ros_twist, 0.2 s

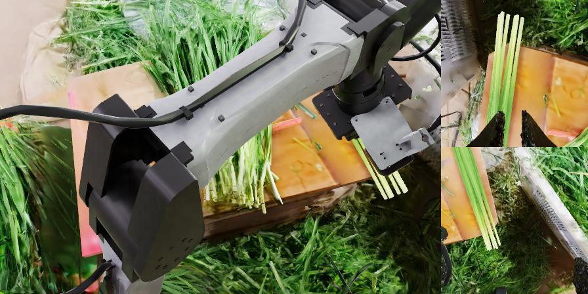R 270 -248 309, 46 2 -89, 3 -100 0, 94. L 282 -117 159, 4 -27 -96, -45 85 -26, 15. Camera -7 16 688, 43 12 -89, 5 -99 -10

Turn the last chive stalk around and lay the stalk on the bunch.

right_twist: {linear: {x: 0.000, y: 0.000, z: 0.000}, angular: {x: 0.00, y: 0.00, z: 0.00}}
right_gripper: {position: 0.094}
left_twist: {linear: {x: 0.002, y: 0.003, z: 0.001}, angular: {x: 0.02, y: -0.01, z: 0.02}}
left_gripper: {position: 0.015}
